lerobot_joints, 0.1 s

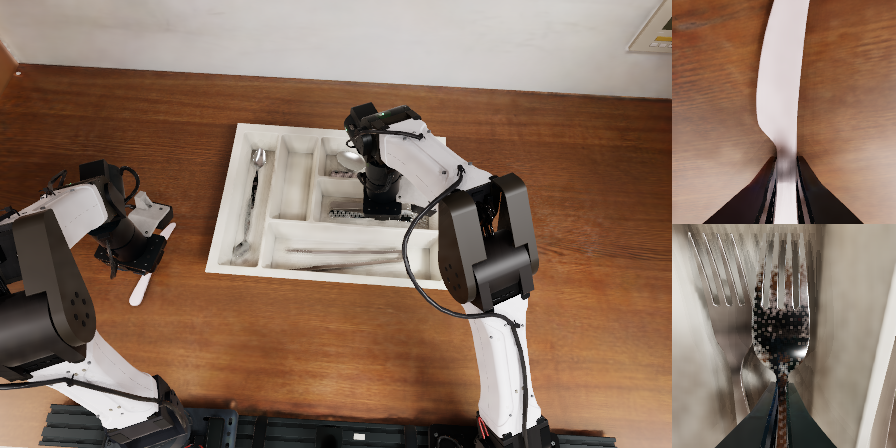R joints 26 134 109 -69 5 116, 399 -72 31, -4 -10 -99, -100 2 4, 7. L joints 21 101 57 -43 0 32, 273 358 13, 0 0 -100, -18 -98 0, 13. Camera -6 7 794, 45 1 -90, 6 -100 2
{"right_j1.pos": 26.1, "right_j2.pos": 133.9, "right_j3.pos": 109.4, "right_j4.pos": -68.7, "right_j5.pos": 4.8, "right_j6.pos": 116.5, "right_grip.pos": 7, "left_j1.pos": 20.9, "left_j2.pos": 100.9, "left_j3.pos": 56.7, "left_j4.pos": -43.3, "left_j5.pos": -0.3, "left_j6.pos": 32.3, "left_grip.pos": 14}

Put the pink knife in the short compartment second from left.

{"right_j1.pos": 26.6, "right_j2.pos": 133.1, "right_j3.pos": 106.8, "right_j4.pos": -66.4, "right_j5.pos": 5.9, "right_j6.pos": 117.3, "right_grip.pos": 0, "left_j1.pos": 20.9, "left_j2.pos": 100.5, "left_j3.pos": 57.0, "left_j4.pos": -44.6, "left_j5.pos": 0.0, "left_j6.pos": 32.3, "left_grip.pos": 0}
